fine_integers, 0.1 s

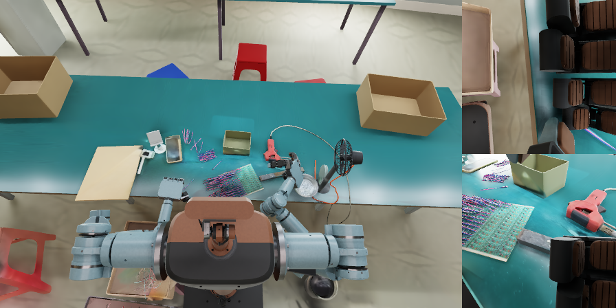R 468 -273 122, 31 75 -58, -46 65 61, 144, tips -79 -43 124, -125 -203 92, -100 -217 86, -14 -82 62, 5 -92 53. L 373 228 3, -4 4 -100, 95 30 -2, 0, tips -72 88 95, -66 99 98, -38 89 79, -12 83 62, 8 92 54. Camera -156 -18 1219, 53 -1 -85, 0 -100 2
46847,-27279,12202,-4186,23940,10616,14419,-7894,-4266,12373,-12480,-20300,9245,-10033,-21668,8626,-1409,-8151,6181,549,-9179,5282,37284,22786,272,-18292,-24855,-232,0,-7194,8751,9467,-6591,9863,9800,-3786,8916,7861,-1200,8252,6200,831,9217,5388

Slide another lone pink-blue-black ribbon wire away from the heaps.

47174,-27441,12574,-4183,23932,10584,14471,-7870,-4266,12370,-12486,-20309,9235,-10054,-21699,8590,-1409,-8147,6172,549,-9176,5273,38069,22219,1524,-18373,-24985,-132,0,-7159,8733,9474,-6581,9834,9778,-3786,8921,7869,-1197,8214,6112,831,9212,5373
